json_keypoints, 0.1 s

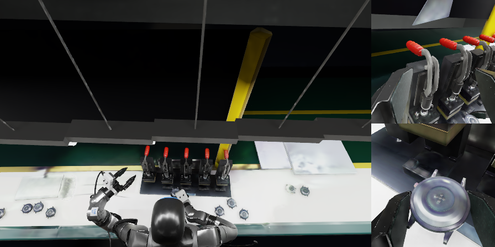R 242 1 56, 76 49 -43, 54 -84 -2, 50. L 260 205 316, 75 -66 -4, -65 -74 19, 61. Camera -84 -42 1213, 57 -1 -82, -1 -100 1
{"right": {"points": [151.2, -57.8, 106.7, 223.5, 30.8, 56.3, 261.1, -28.3, 54.9]}, "left": {"points": [170.5, 284.5, 321.0, 234.0, 175.1, 323.4, 286.0, 234.5, 307.8]}}

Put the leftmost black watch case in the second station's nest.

{"right": {"points": [157.0, -6.1, 98.9, 242.2, 65.0, 44.4, 266.9, 11.1, 44.9]}, "left": {"points": [204.9, 218.6, 334.1, 273.1, 113.8, 334.9, 318.6, 166.8, 327.8]}}
